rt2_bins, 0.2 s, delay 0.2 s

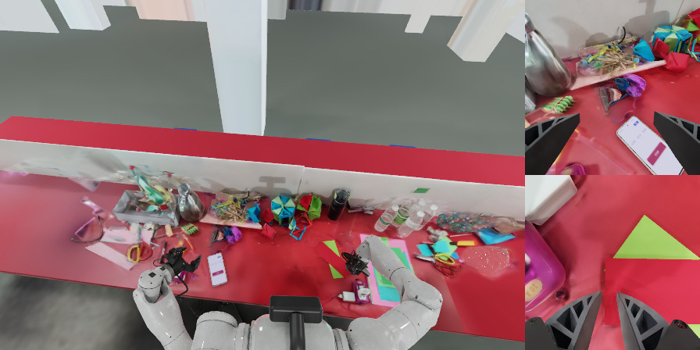R 382 -384 20, -12 12 -99, 72 69 0, 17. L 360 421 225, 76 -29 -58, -38 -92 -3, 90. Camera -61 77 1279, 66 2 -75, 4 -100 1

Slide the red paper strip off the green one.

0 128 128 132 128 128 128 246 128 128 128 128 128 128 0
